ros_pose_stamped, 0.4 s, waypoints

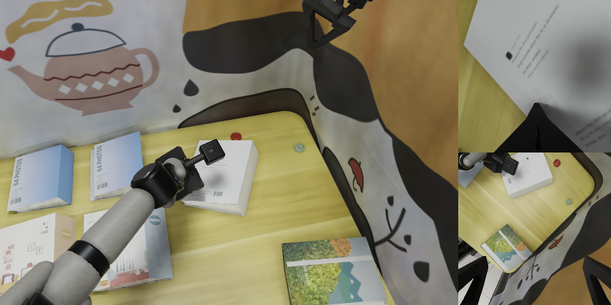R 479 -176 464, 17 17 -97, 70 -72 0, 88. L 570 39 31, 43 -33 -84, -89 -29 -34, 0. Camera 31 66 791, 61 -13 -78, -21 -98 0
right_pose: {position: {x: 0.4790, y: -0.1755, z: 0.4645}, orientation: {x: -0.920, y: -0.373, z: -0.112, w: 0.045}}
right_gripper: {position: 0.0885}
left_pose: {position: {x: 0.5700, y: 0.0392, z: 0.0314}, orientation: {x: -0.752, y: 0.596, z: -0.282, w: 0.002}}
left_gripper: {position: 0.0000}

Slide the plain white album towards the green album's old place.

right_pose: {position: {x: 0.4788, y: -0.1757, z: 0.4643}, orientation: {x: -0.920, y: -0.372, z: -0.112, w: 0.045}}
right_gripper: {position: 0.0898}
left_pose: {position: {x: 0.5467, y: 0.0312, z: 0.0333}, orientation: {x: -0.734, y: 0.612, z: -0.295, w: 0.002}}
left_gripper: {position: 0.0150}
